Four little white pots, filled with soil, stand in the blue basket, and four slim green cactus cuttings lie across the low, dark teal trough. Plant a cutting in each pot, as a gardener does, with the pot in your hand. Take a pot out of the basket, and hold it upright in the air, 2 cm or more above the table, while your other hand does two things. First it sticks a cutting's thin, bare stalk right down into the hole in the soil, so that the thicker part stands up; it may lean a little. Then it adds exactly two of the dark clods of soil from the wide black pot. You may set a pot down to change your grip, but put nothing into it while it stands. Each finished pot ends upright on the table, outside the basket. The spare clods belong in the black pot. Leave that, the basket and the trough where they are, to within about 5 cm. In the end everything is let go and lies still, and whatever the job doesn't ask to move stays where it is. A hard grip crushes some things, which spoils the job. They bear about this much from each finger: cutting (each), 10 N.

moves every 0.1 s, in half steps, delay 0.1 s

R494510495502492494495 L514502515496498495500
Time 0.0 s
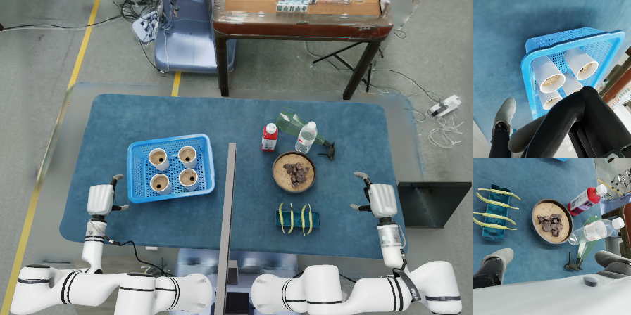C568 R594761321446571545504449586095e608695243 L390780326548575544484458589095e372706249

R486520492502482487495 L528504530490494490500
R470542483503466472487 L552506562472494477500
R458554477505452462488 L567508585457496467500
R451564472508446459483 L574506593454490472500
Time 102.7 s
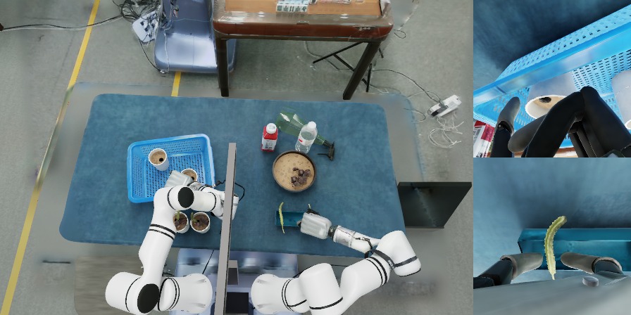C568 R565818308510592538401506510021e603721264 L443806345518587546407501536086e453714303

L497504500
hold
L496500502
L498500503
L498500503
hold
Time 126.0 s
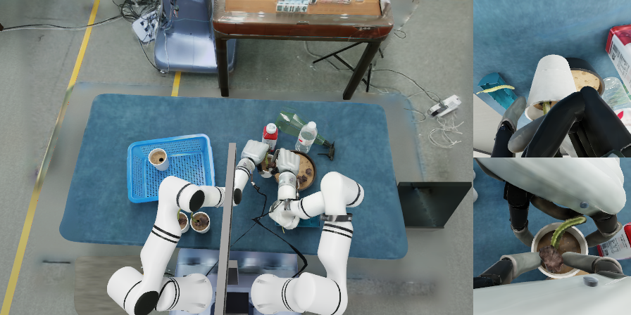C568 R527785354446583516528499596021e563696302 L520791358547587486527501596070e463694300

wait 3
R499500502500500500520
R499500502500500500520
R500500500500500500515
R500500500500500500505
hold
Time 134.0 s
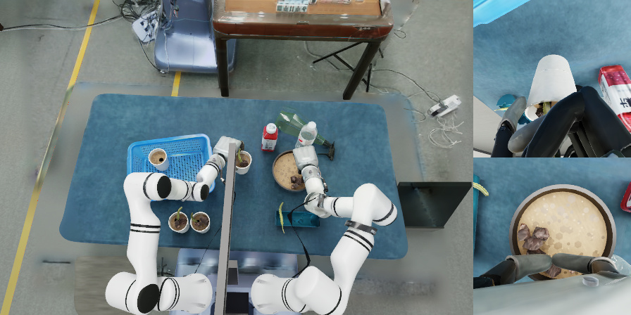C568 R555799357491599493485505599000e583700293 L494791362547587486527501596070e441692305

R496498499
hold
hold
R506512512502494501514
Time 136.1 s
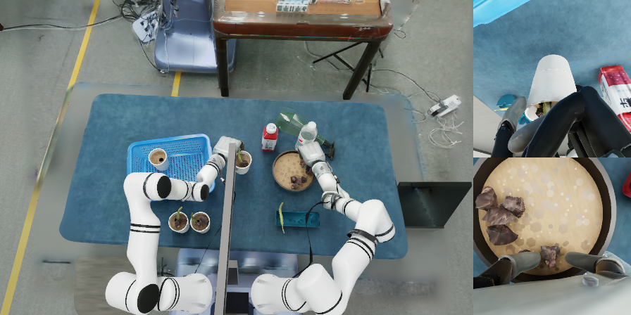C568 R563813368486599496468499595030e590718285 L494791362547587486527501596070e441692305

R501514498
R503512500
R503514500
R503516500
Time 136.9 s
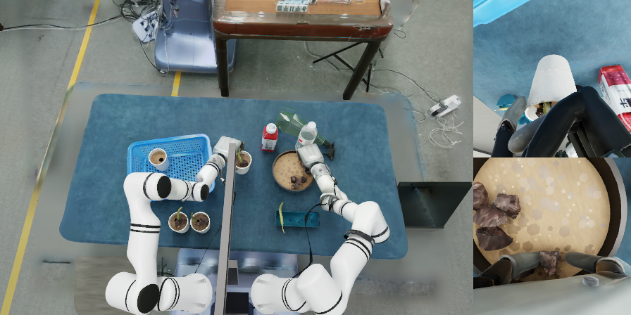C568 R563818368486599496468499595030e588723285 L494791362547587486527501596070e441692305

hold
R504504501500502500489
R506506502500502500489
R503506500500500500482
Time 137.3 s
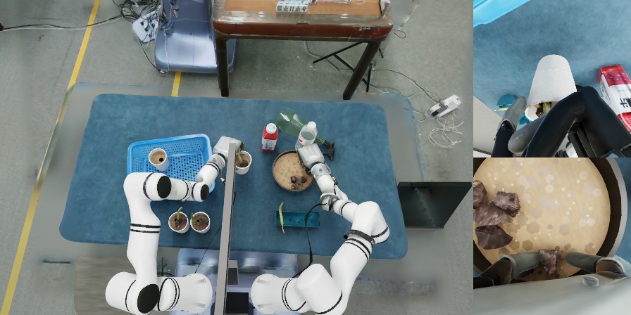C568 R564818368486599496469499595028e588723285 L494791362547587486527501596070e441692305

R500506500500500500486
R500506500500500500488
R500504500500500500494
hold
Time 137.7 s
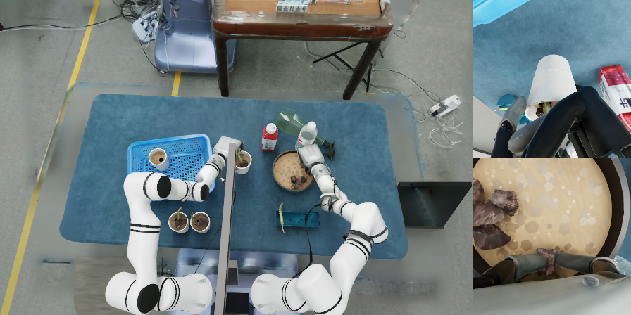C568 R564819368486599496469499595006e588724285 L494791362547587486527501596070e441692305

hold
R501486498
R501470498
R500446500500518500499
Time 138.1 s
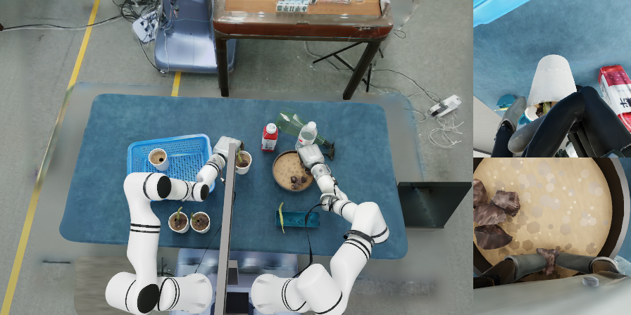C568 R564818367486599496469500595006e588722285 L494791362547587486527501596070e441692305

R498430503500536500499
R494438501499556504499
R501450498499566502499
R499460494499566502499
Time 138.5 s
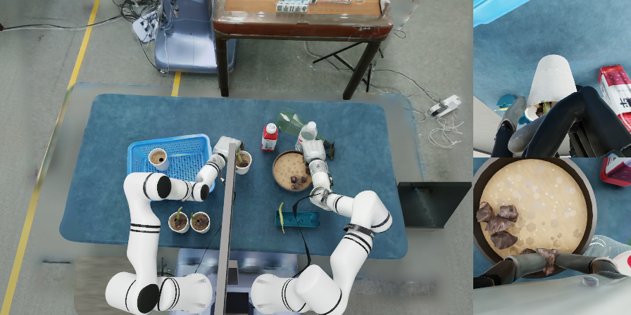C568 R564806368486599500496499600006e584711291 L494791362547587486527501596070e441692305

R498462496499562502499
R495474496499544502499
R496482499500528500499
R501492498501514498499
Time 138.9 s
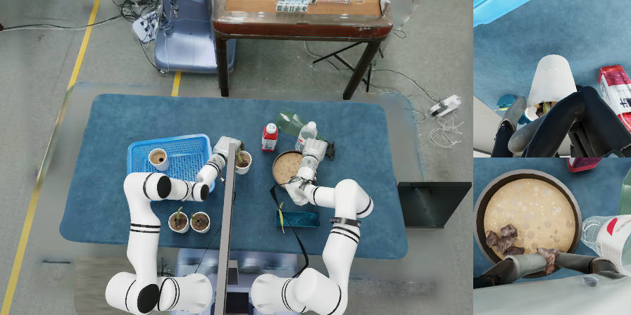C568 R564800368486599505532500595006e573708299 L494791362547587486527501596070e441692305

hold
hold
hold
hold
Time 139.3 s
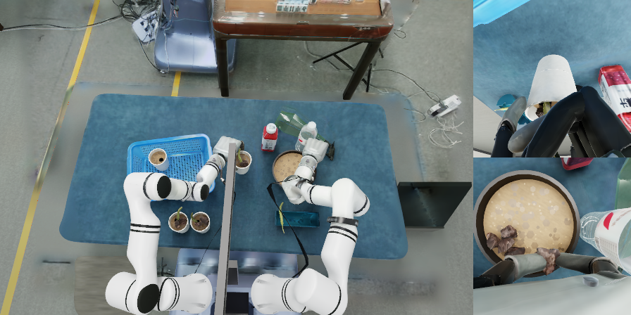C568 R564799368487599506536499593006e572708299 L494791362547587486527501596070e441692305

R488492496503500507499
R477486491505500514499
R451468479515498523500 L517500497
R431454470523498534500 L534500495
R414444462523490544500 L565500488
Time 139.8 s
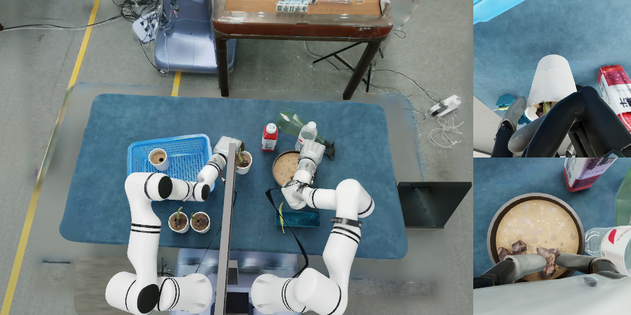C568 R556795365473595513536497593006e575707298 L496791362547587486527501596070e444692305

R411438463521484550500 L588498484
R419444472512486545500 L598498480
R429452479502490538500 L593500481
R436480493500494524500 L568502485
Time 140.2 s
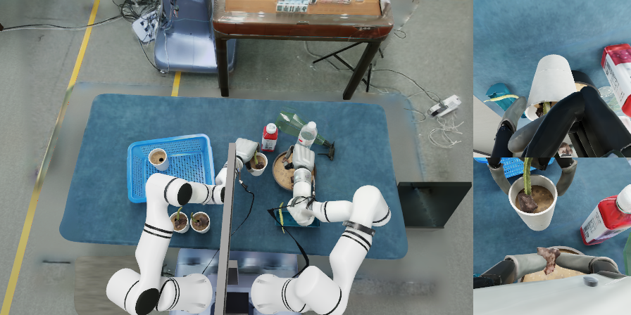C568 R538784358443580520529498596006e583706293 L512791359547587486527501596070e456693302

R440508504501496513500 L550500489
R451520507 L522502494
R466514510 L511502495
R485508507
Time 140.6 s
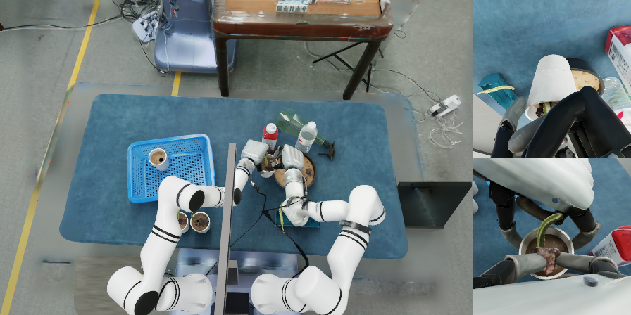C568 R528784358435574518527500596006e581708294 L520791358547587486527501596070e463694300

R495502504
hold
hold
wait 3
R500500500500500500531
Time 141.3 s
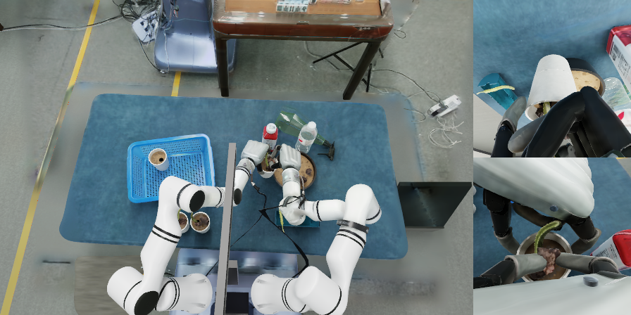C568 R526785359435574518527500596006e580710295 L520791358547587486527501596070e463694299

R500500500500500500531
R500500500500500500518
R500500500500500500505
hold
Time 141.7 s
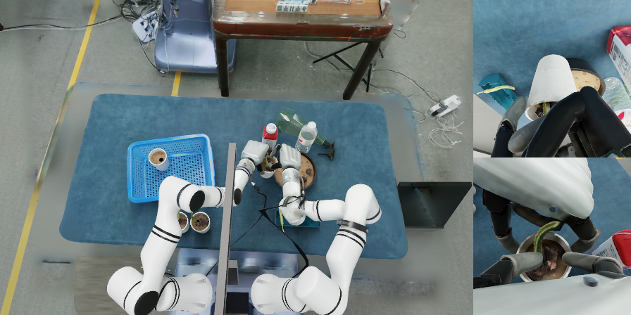C568 R526785359435574518527500596024e580710295 L520791357547587486527501596070e463694299

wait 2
R510496497
R516492494
R537486487498502499500 L480490493
R551482480496504499500 L463482486
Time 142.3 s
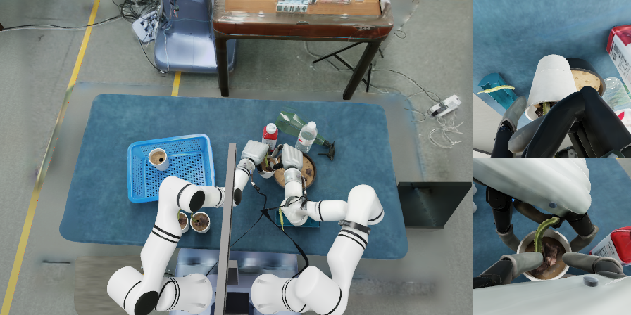C568 R529784358436574518527500596024e581707294 L520791357547587485528501596071e461693300

R552492469480508498500 L423462477497502500490
R540506458462512498500 L394446466496504499490
R517512456457512498500 L374446463496504499490
R508516459456514496500 L368454461496506499490
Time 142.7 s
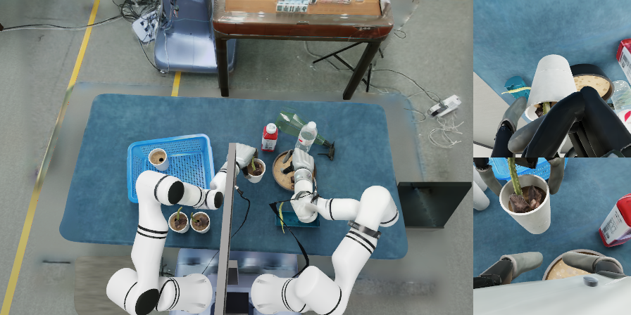C568 R538784351438578508533516593024e584697292 L504784350547586481530504595071e448683301

R503518455460520491500 L363466461496506499490
R499520453462524488500 L360474461
R497524446468530482496 L360486458499502504490
R495524445474534479500 L360490461
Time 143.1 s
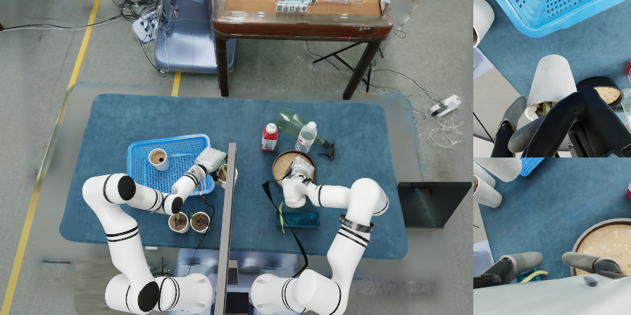C568 R539788342445583494548538579024e574690296 L477777342547585477534506594071e422674297

R493526441478534476500 L360492461502502504490
R494526444481538474500 L357494456504500505490
R494530439483538473500 L359496453504498505490
R494530439485536472500 L360498451504498505490
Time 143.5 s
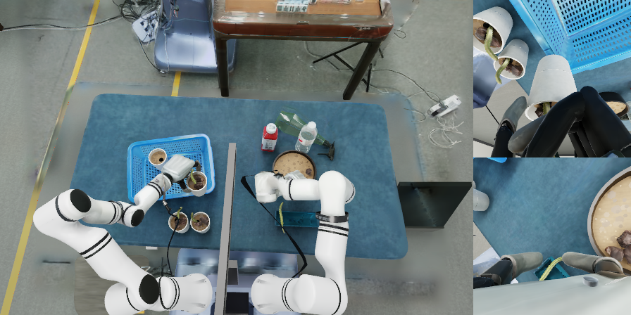C568 R537793331457590494573538557024e557696303 L450775334545587479534505594071e401671284

R497532439485536472500 L360500444504498505490
R498534437484536474500 L361500439506496505490
R499540440483534476500 L377520428505496504490e452516441
R501546444482530477500 L390538421503496500490e449538454
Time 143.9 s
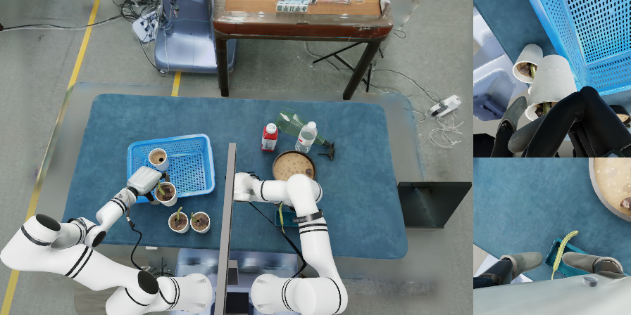C568 R536799320471596493589529535024e541705305 L426774325544588482532503595071e390669271

R501548464484522484500 L429576417501494496490
R502546480488516489500 L462604419499494494490
R504532495495510494500 L496618433497494490490
R501522498500506497500 L502616452499496494490
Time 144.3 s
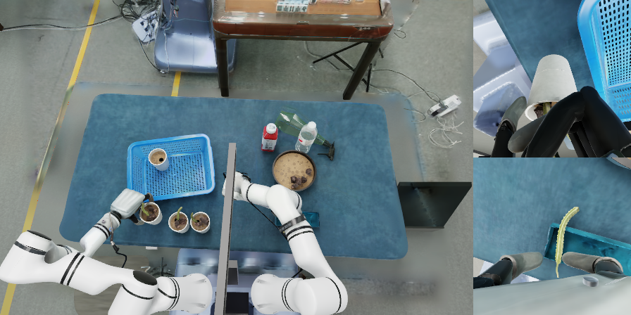C568 R536810311481597485596521516024e529719302 L410791308545588485529501596071e379685265

R500510503 L509584474
R502504501 L507554490
L503522502
L503506500
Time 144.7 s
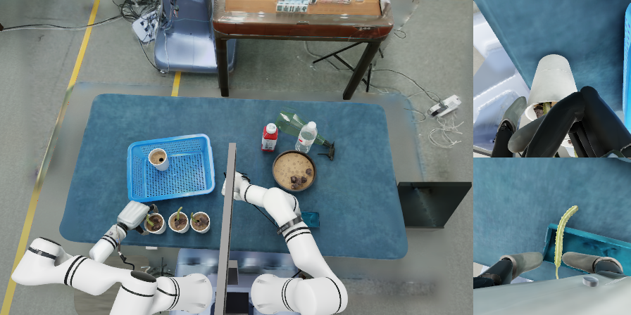C568 R536812311482597485597521514024e527722300 L410807304546587485528501596071e375702264

L500500500
hold
hold
hold
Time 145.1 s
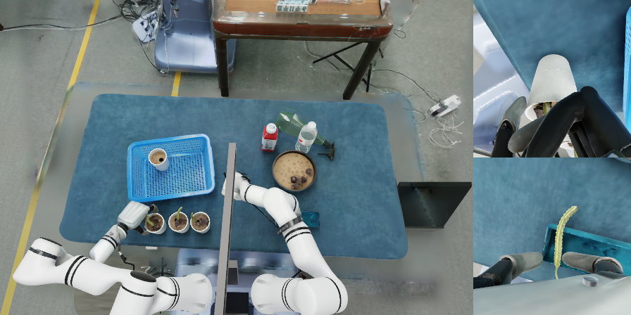C568 R536812311482597485597520514024e527722301 L410807304546587485528501596071e375703264

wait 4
L501504498
L500508500
L499510502
L499512502
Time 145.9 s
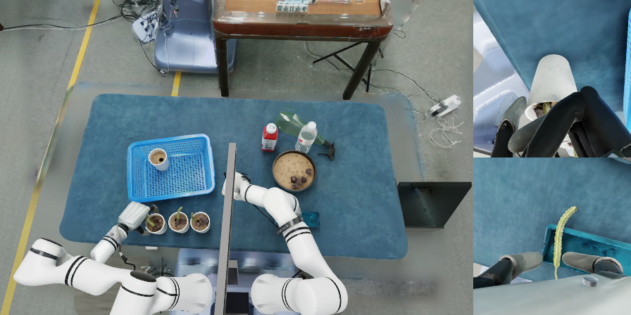C568 R537812311482597486597520514024e527722301 L411808304547587486528501596071e375704264

L497514498
L500500500500500500490
L500500500
hold
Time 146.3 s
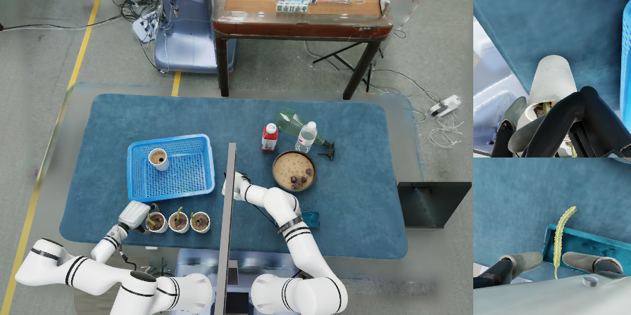C568 R537812311482597486597520514024e527722301 L411808305548587487528499596071e375705264

hold
hold
L497502500500500500527
L497502500500500500527
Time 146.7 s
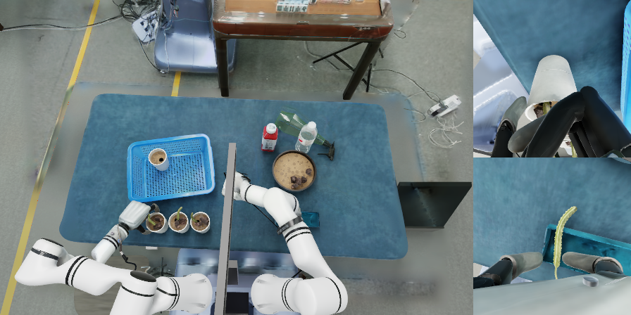C568 R537812311482597486597520514024e527722301 L411808305548587487528500596071e375705264

L498500499502500501517
L501500498500500500505
hold
hold
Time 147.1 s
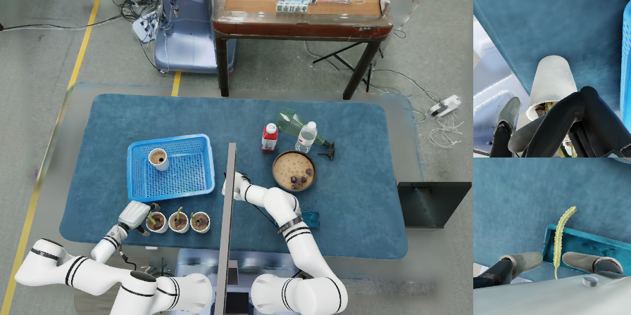C568 R537812311482597486597520514024e527722301 L411808305548587487528499596086e375705263

hold
L492484501
L485468504
L466436520502498501500
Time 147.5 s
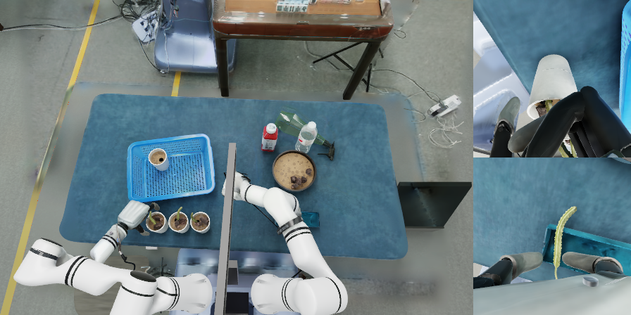C568 R537812311482597486597520514024e527722301 L410806305548586487527500596086e375702264

L452412532502496501500
L461428575502478501500
L479456608501462498500
L500472626503450492500
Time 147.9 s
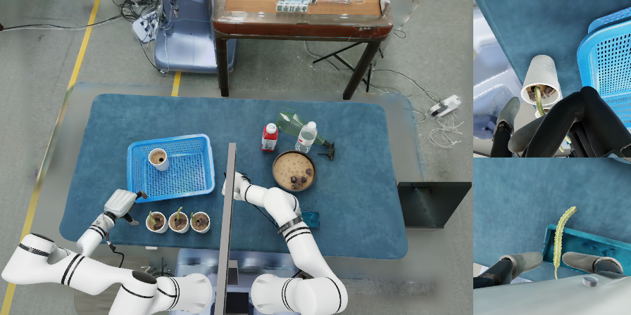C568 R537812311482597486597520514024e527722301 L403793316550586492517499599086e377690266

L504476628503442492500
L518486626501440486500
L523492625502442484500
L525504626501446486500
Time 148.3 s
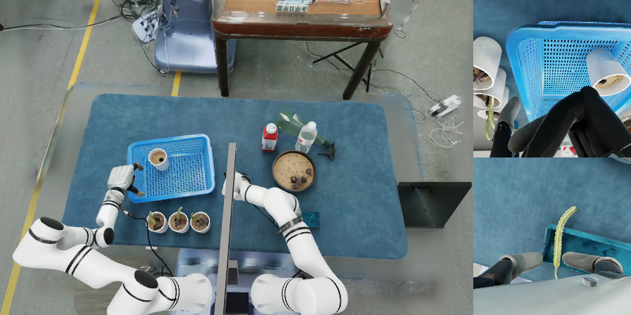C568 R537812311482597486597520514024e527722301 L403789342552584515477497597086e383690276

L526512628501448488500
L522528607501454491500
L521544584501460491500
L510546544499472494500
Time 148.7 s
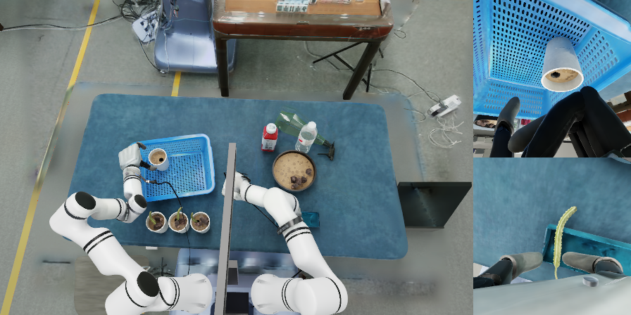C568 R537812311482597486597520514024e527722301 L407793365550580533446499584086e395697292

L507536517501484496500
L499520502501492498500
L500506500
hold
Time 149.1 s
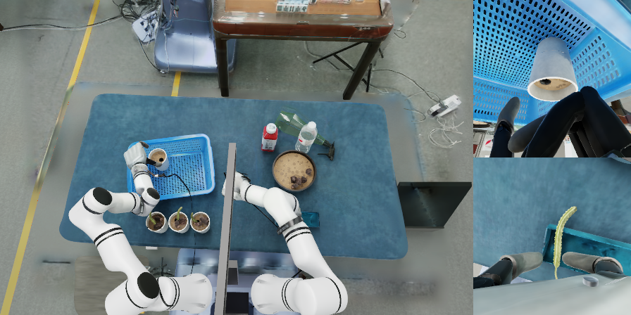C568 R537812311482597486597520514024e527722301 L408799369548579538437500578086e401704297

hold
hold
R500506500500500500494 L497506500
R500510500500500500494 L497512500
R500510500 L498512499
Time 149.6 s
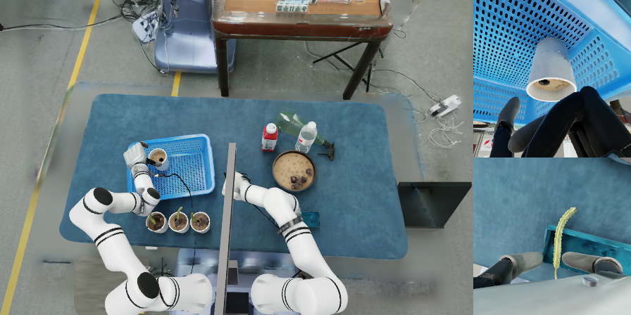C568 R537812311482597486597520514022e527722300 L408799369548579539437500578086e401705297

R500512500 L500512497
R501514498 L498514499
R500510497 L498512499
R501510498 L500514497
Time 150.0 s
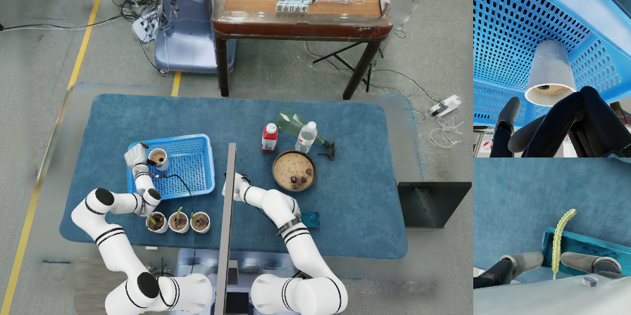C568 R537814311482597486597520514020e526724300 L408801369548579539437500577086e401707297

R500514500 L500516497
R500512500 L498514496
R500510500 L498512499
R500512500 L498514499
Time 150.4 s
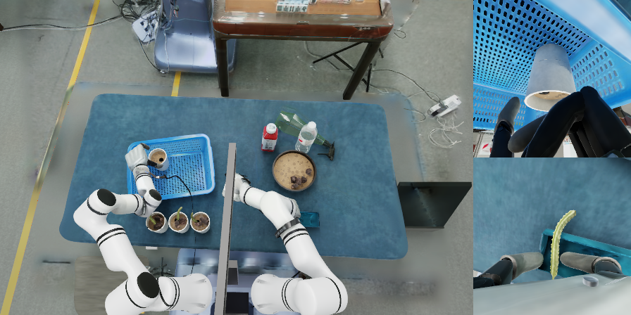C568 R537816311482597486597520514020e526726299 L408804369548579539437500577086e402709297

R500512497 L500514497
R501506498 L500514497
L498514499
L498512499
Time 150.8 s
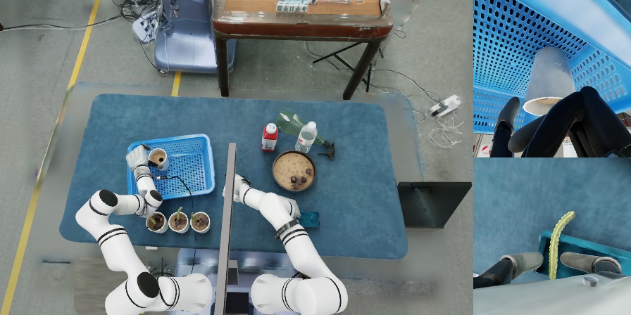C568 R537818311482597486597520514020e525727298 L408806370548579539437500577086e402711297

L500508497
L500504497
hold
hold
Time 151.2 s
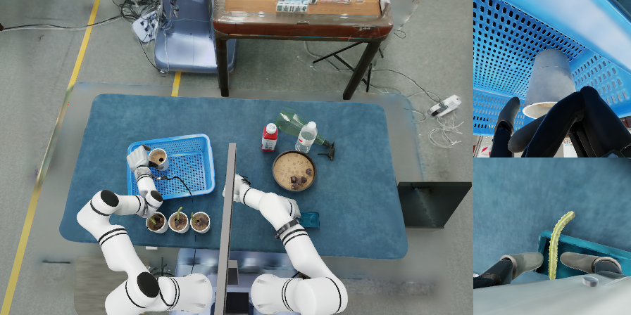C568 R537818311482597486597520514020e525727298 L408807369548579539437500578086e402712297

L500500500
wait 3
R500500500500500500489 L500500500500500500460
R500500500500500500489 L500500500500500500460
L500500500500500500476
L500500500500500500480
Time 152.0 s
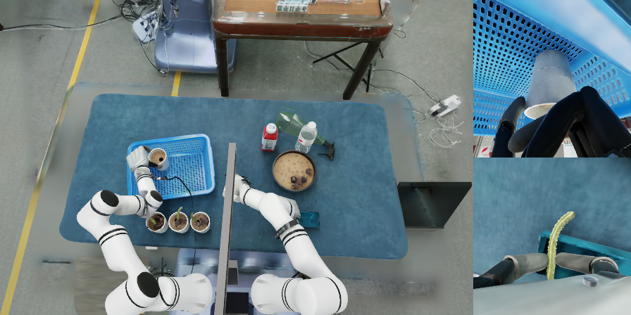C568 R537818311482597486597520515007e525727298 L408807369548579539437500578070e402712297

L500500500500500500479
L500500500500500500479
R500480500 L500478500
R500460500 L500458500
R494432515510490510500 L498408506
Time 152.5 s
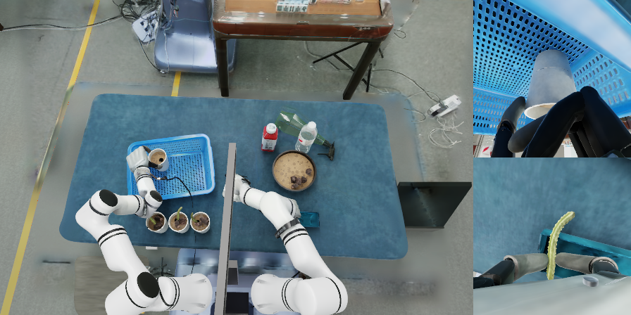C568 R537816311482597486597520515007e527724299 L408805368548579538437501578070e402709297

R487416525520480520500 L498372506
R481434540532468528500 L516364509503502507490
R474462550539462535500 L536378504501506513490
R471476551541460539500 L589444500503520517490
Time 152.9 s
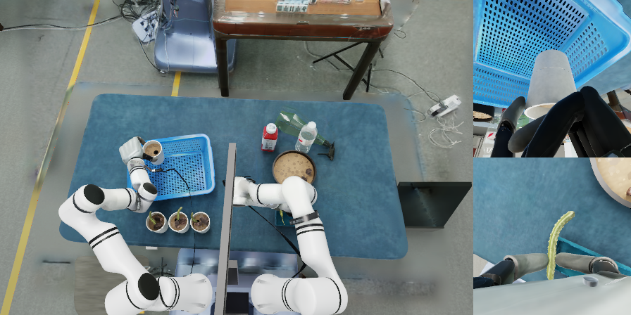C568 R534802318469595500590529534007e540708305 L410783368545581536438499579070e402692296

R473476552544460539500 L620500500506530522490
R471474551545460537500 L645524494506538519490
R472472549545460537500 L643502500512540514490
R473468547542460538500 L640482504517540510490e546530521
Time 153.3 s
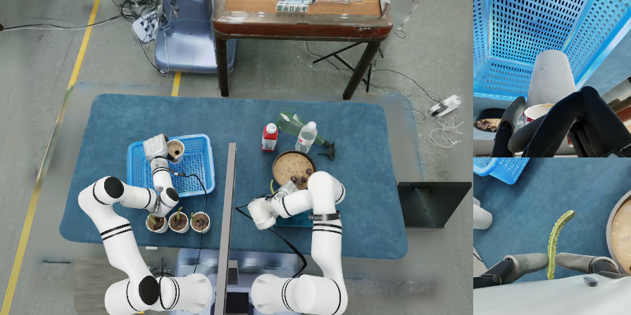C568 R528797329442580517567534566007e557701304 L434781368542586530457489590070e413692301

R474464546541458539500 L639476502518542506490
R474456546538458540500 L643476504519544504490
R478450541535456540500 L644480502520548507490
R481442540532452541500 L628520496513554519490
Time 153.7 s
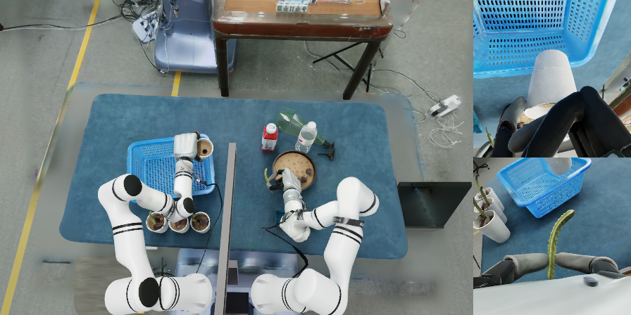C568 R523789340417554516535526590007e577702296 L462778368546585527486476596070e423698305

R486442539528450540500 L615556491505558531490
R489446536526452536500 L585584485495550534490
R486450529524458532500 L562588486492542531490
R496474519516472519500 L529554491494522518490
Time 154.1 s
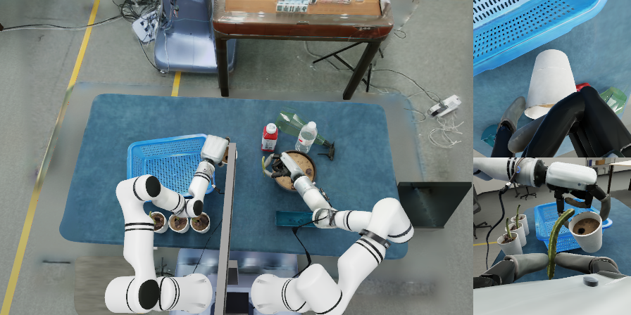C568 R519776348403525496499512599007e594704282 L482790366535593513526477594070e433703307

R501490513513480509500 L522524496497512510490
R499492512511484508500 L523514502501512508490
R494492505509490504500 L518512498499508504490e504510501
R496500502507494497500 L508504499
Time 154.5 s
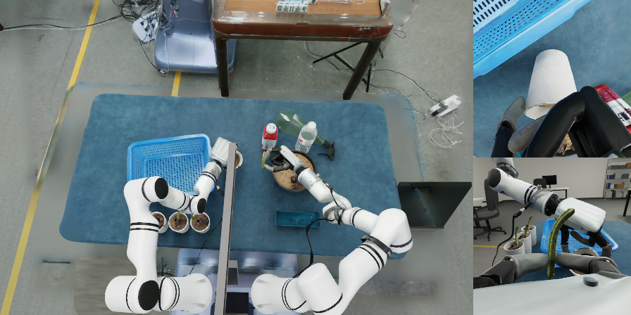C568 R518773351402515486486504599006e597712277 L486797365528596508538482591070e437705307

R496498499 L503496502
L500496503
L500496503
L500496503
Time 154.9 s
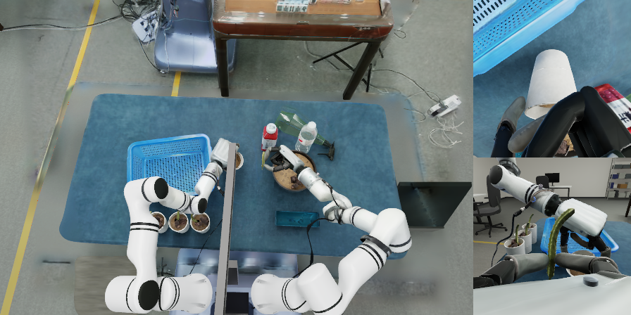C568 R518773351403516484484502599006e597712278 L487797365528596507538482591070e436706307

L500496503
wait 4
R489494505500512497500 L505496494496504482490
R479488509499524492500 L508494486490508466490
R462470515494538498500 L514484491468502462490
R475482511494532498500 L514488498474500479490
